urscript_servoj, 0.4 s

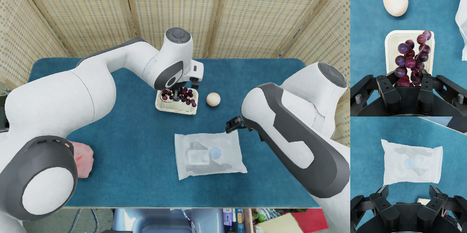R joints 4 -4 -8 -136 19 126 107, 471 -233 211, -5 27 -96, -21 94 28, 85. L joints 8 47 -38 -87 31 123 10, 653 -17 109, -1 -1 -100, -100 8 1, 39. Camera 247 -19 860, 37 1 -93, 5 -100 1
servoj([0.0744, -0.0709, -0.1405, -2.3742, 0.3248, 2.2048, 1.8637]) # right
rq_move(1) # right
servoj([0.1368, 0.8171, -0.6686, -1.5241, 0.5467, 2.1410, 0.1817]) # left
rq_move(137) # left

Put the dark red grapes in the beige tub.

rq_move(0) # right
servoj([0.0008, 0.8688, -0.5773, -1.3977, 0.6495, 1.9952, 0.0512]) # left
rq_move(255) # left
